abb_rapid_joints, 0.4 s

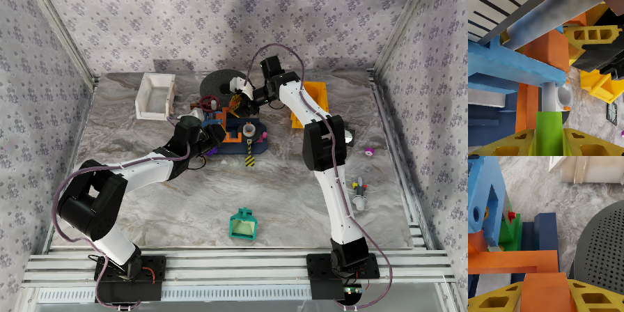R joints 18 147 133 -48 -54 -56, 503 5 110, 1 85 -52, 100 -2 -1, 20. L joints -33 95 49 17 5 -55, 388 48 131, 69 -53 -49, 1 -67 74, 13. Camera -161 -6 947, 49 1 -87, -1 -100 -1
T_ROB_R: MoveAbsJ [18.5,146.8,133.0,-47.7,-54.2,-56.5], vmax, fine, tool0;
T_ROB_R: g_MoveTo 19.9;
T_ROB_L: MoveAbsJ [-33.1,94.6,48.7,17.0,5.2,-55.3], vmax, fine, tool0;
T_ROB_L: g_MoveTo 13.2;

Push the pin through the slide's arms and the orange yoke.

T_ROB_R: MoveAbsJ [18.5,147.1,133.2,-47.8,-54.8,-56.7], vmax, fine, tool0;
T_ROB_R: g_MoveTo 5.8;
T_ROB_L: MoveAbsJ [-33.3,94.5,48.6,16.8,4.2,-55.1], vmax, fine, tool0;
T_ROB_L: g_MoveTo 24.3;
